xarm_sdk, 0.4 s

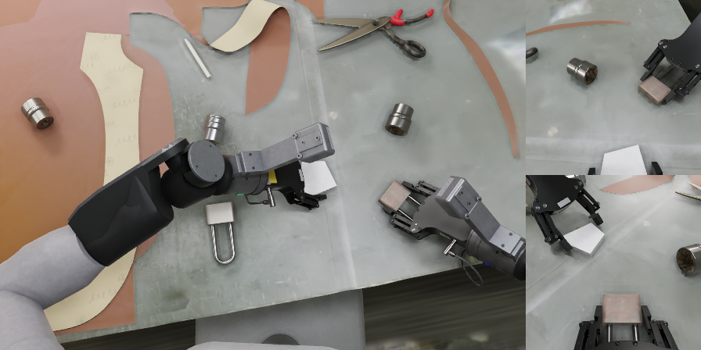R 314 -207 17, 51 63 -59, 77 -64 -1, 47. L 355 -57 24, 15 -66 -73, -97 -22 0, 70. Camera 154 6 867, 24 3 -97, 0 -100 -3
right.set_servo_cartesian([313.7, -206.8, 17.0, -178.6, -54.0, 49.0])
right.set_gripper_position(565)
left.set_servo_cartesian([354.8, -57.3, 23.6, 180.0, -42.9, -77.1])
left.set_gripper_position(843)

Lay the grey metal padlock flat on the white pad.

right.set_servo_cartesian([323.7, -175.2, 63.1, -179.9, -54.0, 57.6])
right.set_gripper_position(401)
left.set_servo_cartesian([346.9, -23.8, 69.9, 180.4, -41.8, -82.2])
left.set_gripper_position(850)
